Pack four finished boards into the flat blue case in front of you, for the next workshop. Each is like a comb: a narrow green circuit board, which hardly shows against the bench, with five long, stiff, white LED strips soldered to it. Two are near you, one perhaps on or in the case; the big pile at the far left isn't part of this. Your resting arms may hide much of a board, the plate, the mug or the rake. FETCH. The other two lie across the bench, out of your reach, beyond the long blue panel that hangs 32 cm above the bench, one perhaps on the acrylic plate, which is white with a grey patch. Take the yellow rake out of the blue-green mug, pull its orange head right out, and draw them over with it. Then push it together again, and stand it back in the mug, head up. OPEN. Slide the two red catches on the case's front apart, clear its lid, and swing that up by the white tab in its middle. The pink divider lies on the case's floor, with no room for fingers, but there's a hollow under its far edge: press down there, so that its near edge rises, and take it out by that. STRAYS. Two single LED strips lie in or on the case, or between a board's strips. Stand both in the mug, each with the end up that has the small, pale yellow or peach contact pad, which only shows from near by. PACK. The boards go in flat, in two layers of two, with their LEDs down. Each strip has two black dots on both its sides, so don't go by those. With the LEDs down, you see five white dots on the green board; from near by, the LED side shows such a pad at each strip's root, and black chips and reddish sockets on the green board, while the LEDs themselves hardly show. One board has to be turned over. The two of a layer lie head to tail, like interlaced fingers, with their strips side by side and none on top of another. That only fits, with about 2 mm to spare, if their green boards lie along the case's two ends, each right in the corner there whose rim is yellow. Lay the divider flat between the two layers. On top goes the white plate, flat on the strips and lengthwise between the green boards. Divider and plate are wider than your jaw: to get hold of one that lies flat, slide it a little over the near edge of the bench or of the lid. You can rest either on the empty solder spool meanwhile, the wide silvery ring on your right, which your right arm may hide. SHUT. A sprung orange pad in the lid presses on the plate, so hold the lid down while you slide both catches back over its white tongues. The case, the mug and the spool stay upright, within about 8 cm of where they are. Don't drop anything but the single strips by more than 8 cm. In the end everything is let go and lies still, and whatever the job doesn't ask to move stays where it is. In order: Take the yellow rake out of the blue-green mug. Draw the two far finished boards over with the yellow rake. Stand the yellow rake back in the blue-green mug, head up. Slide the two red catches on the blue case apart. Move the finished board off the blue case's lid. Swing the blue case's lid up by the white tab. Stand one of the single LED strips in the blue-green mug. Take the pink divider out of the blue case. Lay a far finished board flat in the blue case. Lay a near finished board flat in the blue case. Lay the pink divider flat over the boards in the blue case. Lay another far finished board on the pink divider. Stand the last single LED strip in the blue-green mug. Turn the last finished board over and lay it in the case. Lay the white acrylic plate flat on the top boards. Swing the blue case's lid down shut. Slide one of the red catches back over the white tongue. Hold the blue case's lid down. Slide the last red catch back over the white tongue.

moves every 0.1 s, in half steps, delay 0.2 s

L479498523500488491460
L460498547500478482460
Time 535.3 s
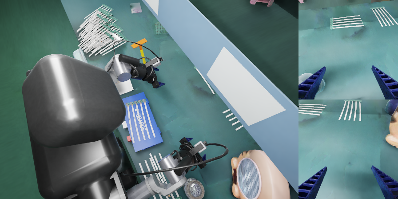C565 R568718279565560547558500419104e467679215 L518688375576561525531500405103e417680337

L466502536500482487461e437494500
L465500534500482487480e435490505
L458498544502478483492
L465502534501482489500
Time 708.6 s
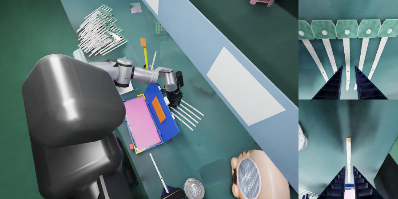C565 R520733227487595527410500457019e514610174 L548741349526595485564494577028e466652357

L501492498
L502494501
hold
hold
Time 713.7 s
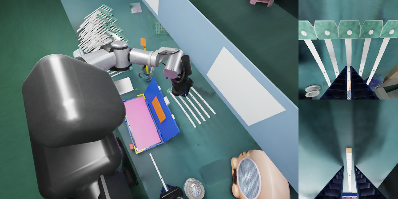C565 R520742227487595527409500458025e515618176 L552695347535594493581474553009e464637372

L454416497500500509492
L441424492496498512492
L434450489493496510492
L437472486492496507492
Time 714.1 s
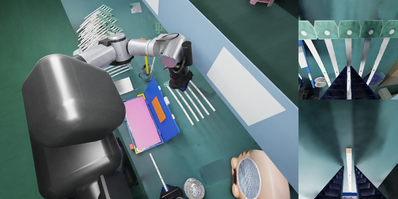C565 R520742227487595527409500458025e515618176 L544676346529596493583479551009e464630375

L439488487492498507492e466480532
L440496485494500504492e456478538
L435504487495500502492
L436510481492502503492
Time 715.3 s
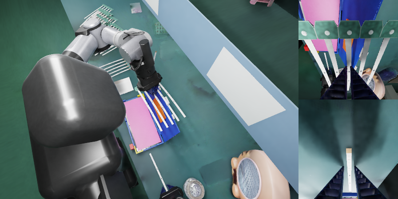C565 R520742227487595527409500458025e515618176 L504673336524595479585490551009e437626391

L444534487498510499492
L453542492499508502492
L456554493499508502492
L458554494498506504492
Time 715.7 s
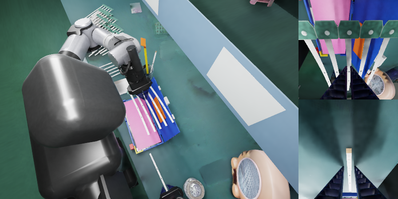C565 R520742227487595527409500458025e515618176 L492680333523594476589490545009e426627393

L463560497500506504492
L470566502500506504492
L470564501497504505492
L477564506498502504492e471534487
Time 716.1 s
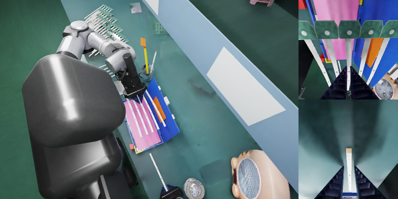C565 R520742227487595527409500458025e515618176 L485691333521595475591491541009e418630393

L479570510500502504492e471538486
L483566507
L487566509
L487566512500500504492
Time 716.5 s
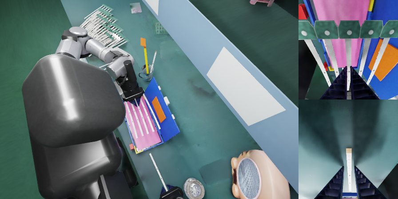C565 R520742227487595527409500458025e515618176 L481704334518595475592493538009e413636390

L486560511
L492542507
L494536504
L496534503
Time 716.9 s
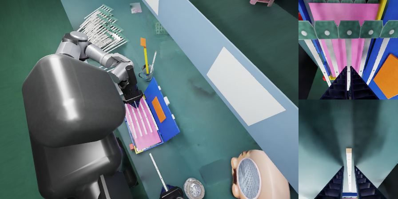C565 R520742227487595527409500458025e515618176 L479716336517595475592494538009e410640388

L493530501
L495524502
L495520502
L496518503
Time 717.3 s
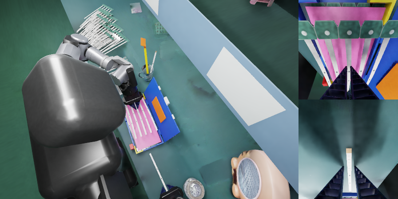C565 R520742227487595527409500458025e515618176 L478722337516595475592494538009e409643387

L497516501e496516491
L497516501e496516491
L497514501
L498514504
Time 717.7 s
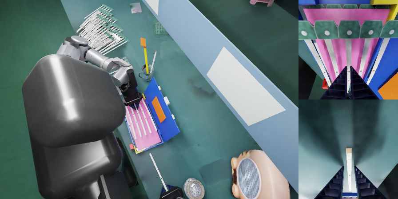C565 R520742227487595527409500458025e515618176 L478725337516595475592495538009e408645386

L497510501
L497506501
L498504499
L498504499
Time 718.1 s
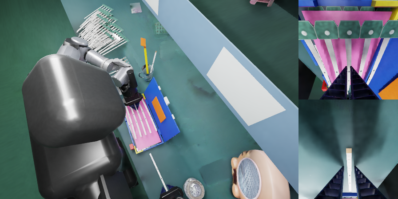C565 R520742227487595527409500458025e515618176 L478726338516595475592494538009e408646385

L498504499
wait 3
L501518503
L502530505499500502492
L499530506
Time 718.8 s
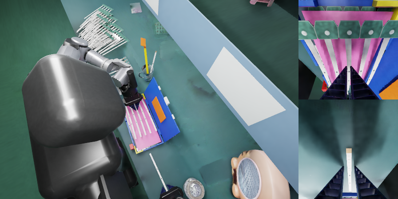C565 R520742227487595527409500458025e515618176 L478727337516595475592494538009e408646385

L502524505
L503520504
L501516503
L499512502
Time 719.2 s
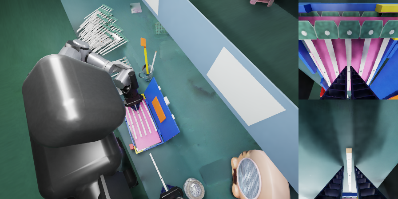C565 R520742227487595527409500458025e515618176 L478733338516595474592495538009e408648384

L500508500
L503504504
L504502509
L504500509
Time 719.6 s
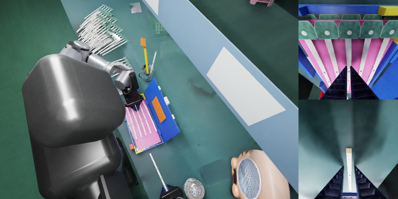C565 R520742227487595527409500458025e515618176 L478735339515595474592496538009e408649383

L504502506
L504502502
hold
hold
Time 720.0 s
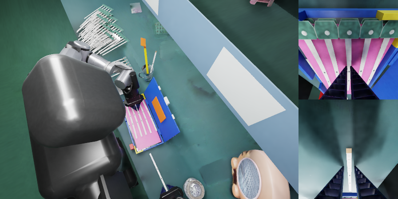C565 R520742227487595527409500458025e515618176 L478736340515595474592496538009e408649383

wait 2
R498502499500498500474 L502500501500500500514
R498502499500498500474 L502500501500500500512
R500502500501500498486 L500500500499500502509
R502502501501500498492
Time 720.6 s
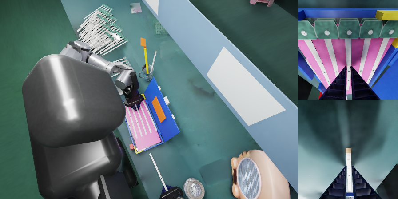C565 R520742227487595527410500457011e515618176 L479736340515595474592496538015e409650383

R502502501500500500492
R502502501500500500492
hold
hold
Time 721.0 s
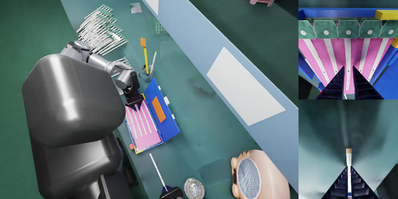C565 R520742227487595527410500457008e515617176 L479736340515595474592496538019e409649383

R502480501 L500468500
R502458501 L500436500
R501440512505494496492 L495444522502490496500
R498434526508488493492 L481468542501480498500
R498444526507490495492 L474484538499480502500
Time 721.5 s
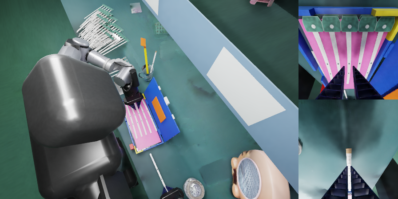C565 R520737227487595528410500457008e515613175 L478729341515595474592497540019e408645385

R498452539509484491492 L475494545500476500500
R496456552514476487492 L468502553500470500500
R496466547512482490492 L471504544499476502500e456478493
R493474548510482489492 L473502545499476502500e460480491
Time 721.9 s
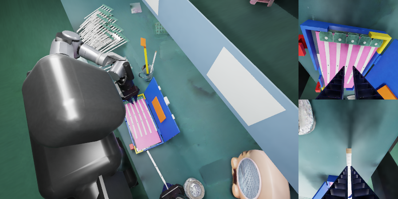C565 R520726233490594532415509448009e513606174 L473726350519596477583497555019e399637387

R492474561512476486492 L469504556500470500500
R492478555511480488492 L471506548500476500500
R492482556511482488492 L473506545499478502500
R489484566509478487492 L470504554501472503500
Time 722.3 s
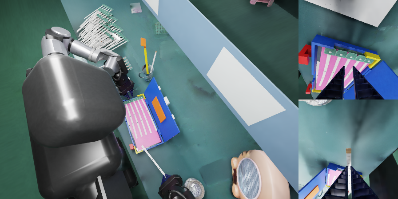C565 R519721243493592538425520437009e514605174 L467727360522595480572497570019e391631386

R489484562508480488492 L473504549502476501500
R490486560509480487492 L472504546500476500500
R487488565510478485492 L468506553499472502500
R486488563508480488492 L470506550501476503500
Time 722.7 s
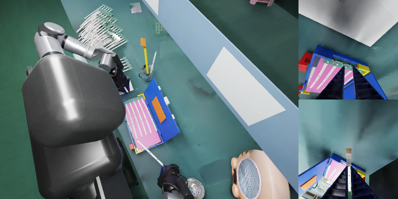C565 R517718255496590542437531429009e516608176 L461728369525596484559498581019e386625385

R487486561506482488492 L472504551502474501500e477488488
R488484568508478484492e509546513 L470504554500470500500e476490486
R484484562509480487492e507544513 L473504549500474500500
R486484558509482487492 L472504551499476502500
